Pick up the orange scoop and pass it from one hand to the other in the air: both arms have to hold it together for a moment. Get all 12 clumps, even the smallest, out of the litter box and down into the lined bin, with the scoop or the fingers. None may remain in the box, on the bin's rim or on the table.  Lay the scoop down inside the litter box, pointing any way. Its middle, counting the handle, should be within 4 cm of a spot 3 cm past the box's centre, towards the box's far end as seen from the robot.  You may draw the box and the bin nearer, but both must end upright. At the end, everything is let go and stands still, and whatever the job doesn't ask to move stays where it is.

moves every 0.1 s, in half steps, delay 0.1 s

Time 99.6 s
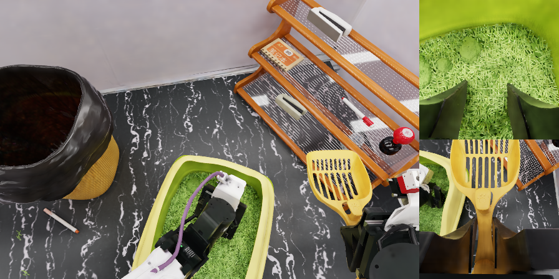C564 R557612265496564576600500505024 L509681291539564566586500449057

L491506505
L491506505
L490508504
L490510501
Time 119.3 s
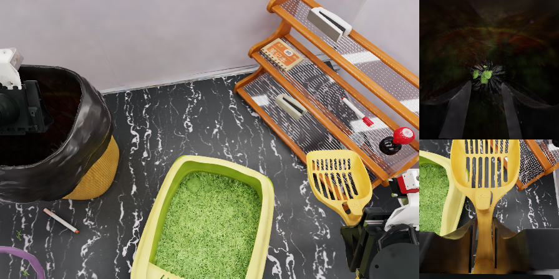C564 R557612265496564576600500505024 L405627329500572570600500500045

L488354495533500501500
L500338484537502500500
L510344472534504499500
L543390446521510497500
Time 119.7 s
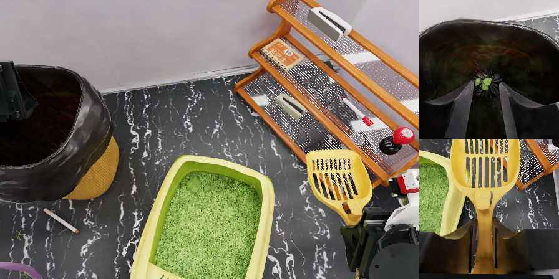C564 R557612265496564576600500505024 L406609330501560580600501498042

L574420432511516498500
L610454413503524497500
L642470407499532498500
L655488404493534498500
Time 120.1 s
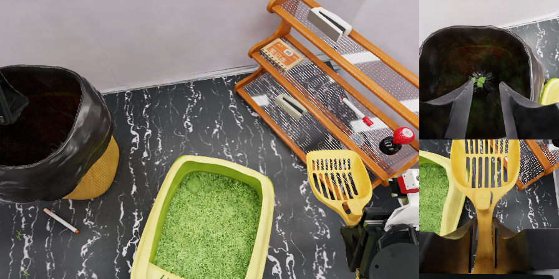C564 R557612265496564576600500505024 L416596320507554584600502490042

L652494406493534498500
L644518413494526500500
L640542417494518500500
L630572433500504497500
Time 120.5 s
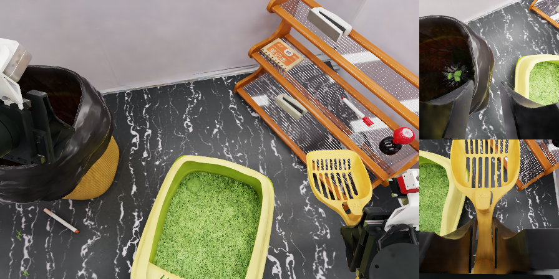C564 R557612265496564576600500505024 L443595303525556579595501469042

L620580458510492496500
L606594481520480493500
L598598502526470490500
L591598516531464486500
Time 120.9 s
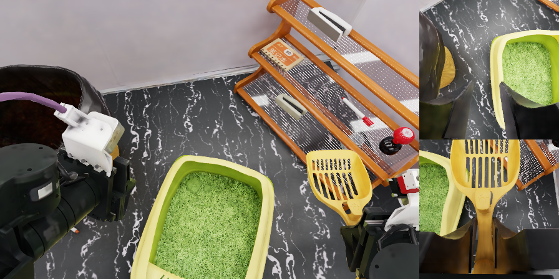C564 R557612265496564576600500505024 L465614289530560574592502461042

L592594523535460485500
L590594527538460483500
L589594528538460480500
L584606538537460481500
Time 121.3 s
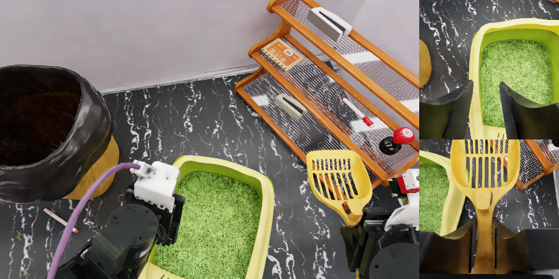C564 R557612265496564576600500505024 L481635285525554581595505468042

L579620545534458481500
L569624551532462482500
L559622555532464479500
L540602569530470479500
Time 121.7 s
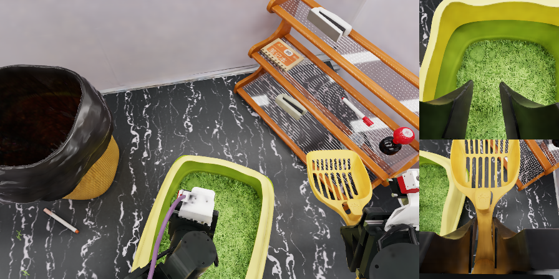C564 R557612265496564576600500505024 L493659286517546587597507478042

L525588577525474480500
L511560573521480481500
L507542566517484483500
L500524561515486484500
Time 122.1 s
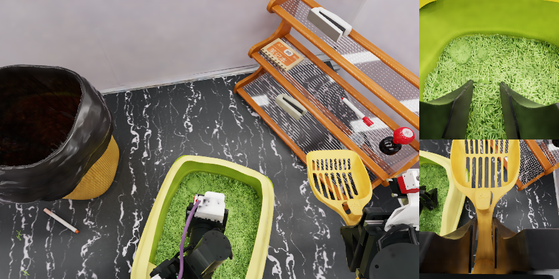C564 R557612265496564576600500505024 L498678293512541590599506484042

L504516555515488487500
L506508543512492489500
L505502530509494492500
L500502521505494496500
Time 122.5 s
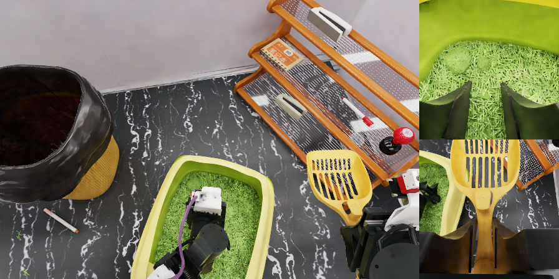C564 R557612265496564576600500505024 L498680298512536593599501487042

L499504520504494499500
L497506518504494499500
L497506518504494499500
L495506515503494500500
